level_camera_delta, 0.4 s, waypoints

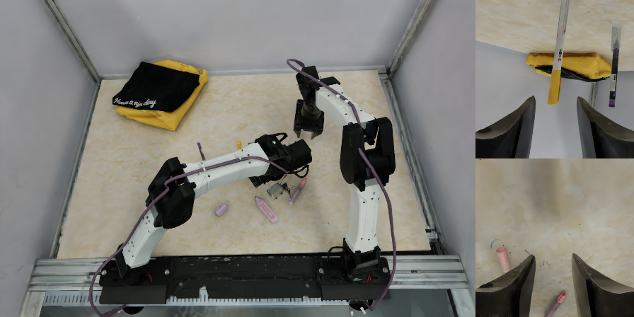R 185 896 586, 5 97 25, 98 0 -18, 36. L -11 823 477, -27 79 55, -79 14 -59, 40. Camera 962, -4 87 49, 100 4 0

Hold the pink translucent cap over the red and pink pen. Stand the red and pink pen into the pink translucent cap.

R502497500501500500501 L500502501499500502501
